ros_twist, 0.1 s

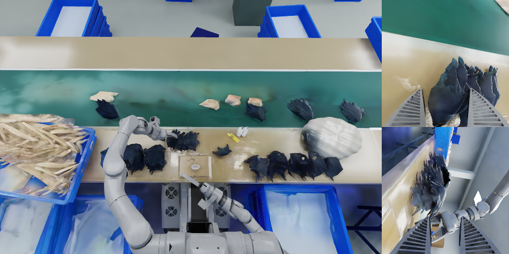R 341 80 121, 56 83 5, -17 5 98, 55. L 611 181 45, 15 -42 -89, 4 -90 43, 83. Camera 53 55 1360, 44 -1 -90, -1 -100 1

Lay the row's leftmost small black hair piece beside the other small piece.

right_twist: {linear: {x: 0.000, y: 0.000, z: 0.000}, angular: {x: 0.00, y: 0.00, z: 0.00}}
right_gripper: {position: 0.056}
left_twist: {linear: {x: 0.003, y: 0.000, z: 0.010}, angular: {x: 0.01, y: -0.03, z: -0.01}}
left_gripper: {position: 0.077}
